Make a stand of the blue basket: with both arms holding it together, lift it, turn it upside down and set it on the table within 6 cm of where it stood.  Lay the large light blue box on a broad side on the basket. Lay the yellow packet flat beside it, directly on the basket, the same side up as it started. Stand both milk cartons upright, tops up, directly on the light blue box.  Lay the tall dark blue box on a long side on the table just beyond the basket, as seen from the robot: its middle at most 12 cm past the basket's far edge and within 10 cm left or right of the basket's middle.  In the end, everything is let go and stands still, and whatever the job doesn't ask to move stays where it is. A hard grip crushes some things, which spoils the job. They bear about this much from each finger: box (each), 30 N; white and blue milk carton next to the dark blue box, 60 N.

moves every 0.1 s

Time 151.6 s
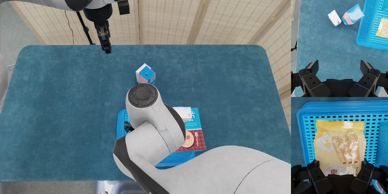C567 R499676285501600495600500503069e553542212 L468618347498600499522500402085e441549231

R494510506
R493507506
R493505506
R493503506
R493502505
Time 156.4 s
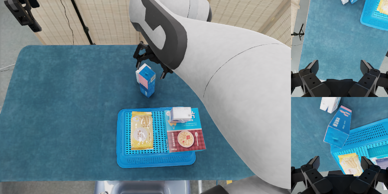C567 R504643332474592470593515466085e540552236 L425593346500600500529500404085e432547228

R515504541491508500500
R513505535490508500500
R511503533490509501500
R511503531491509500500
R509502524493508498500
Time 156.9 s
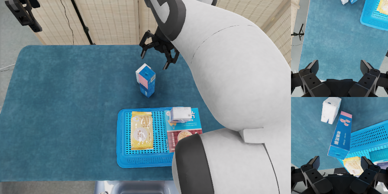C567 R507645344467586461589515456085e538564252 L426594347500600499529499404085e432547228

R508501520492509498500
R506500516491510498500
R506499515491510498500
R508500515491510498500
R508501515491509498500
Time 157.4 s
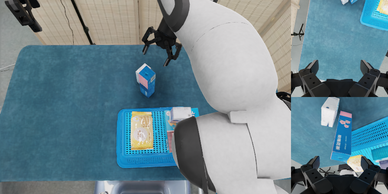C567 R508646348463582456585512450085e539571260 L426594347500600499529499404085e432547228

R506501509488512499500
R505501504484514499500
R505500502487512498500
R505500503491508497500
R504499504496505496500
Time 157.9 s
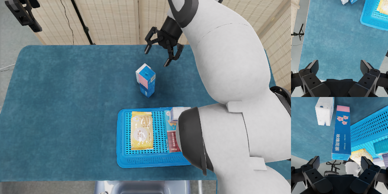C567 R509647349456574449580506440085e542578266 L426594347500600499529499404085e432547228

R502497503498504496500
R502496503498504496500
R503495502498504496500
R504497502499503497500
R504499502499502498500
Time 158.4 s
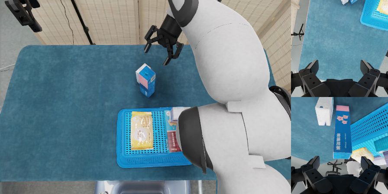C567 R509646350456574449578504438085e543579266 L426594347500600499529499404085e432547228

R504501501
R504502500
R502502500
hold
hold
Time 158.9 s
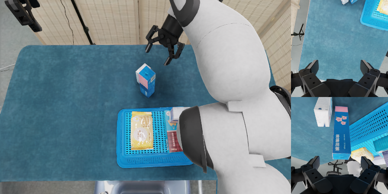C567 R510646350456574449577503437085e543579267 L426593347500600500529500404085e432547228

hold
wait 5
R497505493500502499500
R494510486500505499500
R488521479500505499500
R482530473501504500500
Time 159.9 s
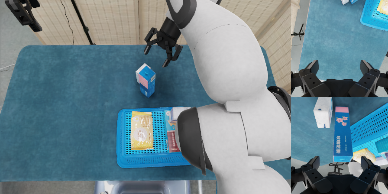C567 R508650349456574450576502435085e542578266 L426594347500600500529500404085e432547229

R485524473501503500500
R484524471
R485524470
R490517475
R492514477
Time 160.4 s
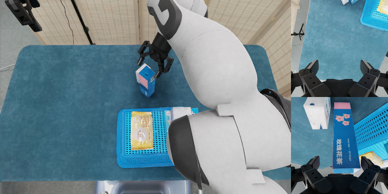C567 R501660343456574450575500434085e537575262 L426594347500600500529500404085e432547229

R494511480
R497507484502500502500
R498504486502500502500
R499501489502500502500
R499499490503500502500
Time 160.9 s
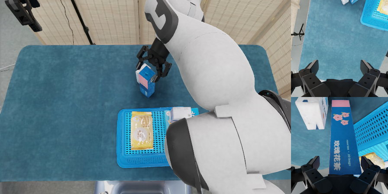C567 R500663340456574450574499433085e536573260 L426594347500600500529500404085e432547229

R499498491503500503500
R499498491503499503500
R499498491503499502500
R500499490
R501502490500500501461
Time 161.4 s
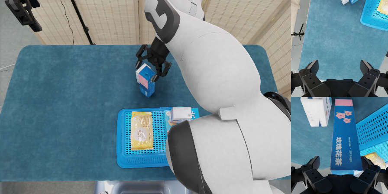C567 R499661340455575452575503434085e537571259 L426594347500600500529500404085e432547229

R503505491499500500461
R504507494498500500463
R503507497499500499479
R502505500499500499495
R502505501
